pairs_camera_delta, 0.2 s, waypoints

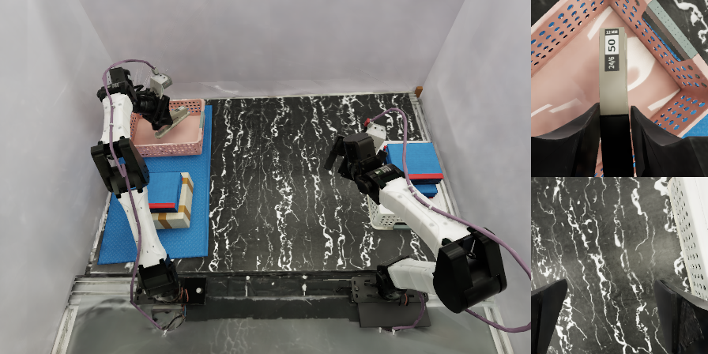R 237 -35 951, 7 -34 94, 94 33 4, 90. L -337 -204 1120, 52 -8 85, 77 49 -42, 25. Camera 960, -5 -52 -85

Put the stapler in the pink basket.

R: position x=+0 y=+0 z=+0 | L: position x=-10 y=-20 z=-2 rotation rx=+4.0 ry=-2.1 rz=-0.6 grip=-13
